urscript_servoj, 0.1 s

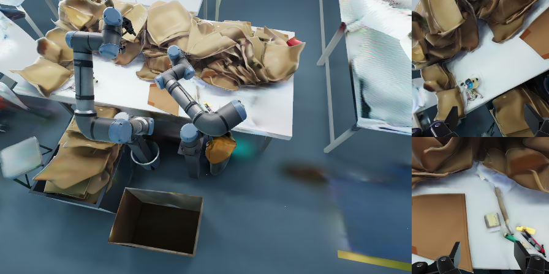R joints -41 -62 -119 -78 77 44, 371 -102 1017, 30 0 -95, 4 -100 1, 72. L joints -86 -57 -81 -108 115 43, 252 227 1324, 35 44 -83, -44 -70 -56, 88. Camera -621 -458 2162, 44 8 -89, 20 -98 1
servoj([-0.7209, -1.0746, -2.0784, -1.3554, 1.3475, 0.7739]) # right
rq_move(45) # right
servoj([-1.4953, -0.9936, -1.4118, -1.8778, 2.0010, 0.7436]) # left
rq_move(0) # left

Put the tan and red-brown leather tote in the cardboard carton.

servoj([-0.5924, -1.2961, -2.0676, -1.2374, 1.4079, 0.8891]) # right
rq_move(66) # right
servoj([-1.8104, -1.0263, -1.1829, -2.0608, 2.3328, 0.7434]) # left
